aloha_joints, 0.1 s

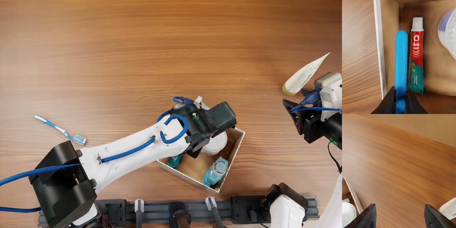R joints -37 48 58 -63 -50 -49, 227 -260 295, 77 37 -51, 45 -89 4, 45. L joints -62 99 75 -65 -14 -29, 185 -5 129, 22 9 -97, -47 -86 -19, 10. Camera 3 22 890, 31 -1 -95, -3 -100 0
[-1.088, 1.721, 1.308, -1.133, -0.250, -0.508, 0.10, -0.646, 0.836, 1.004, -1.091, -0.877, -0.862, 0.44]

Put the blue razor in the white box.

[-1.096, 1.729, 1.345, -1.137, -0.297, -0.619, 0.00, -0.636, 0.840, 0.998, -1.098, -0.857, -0.835, 0.45]
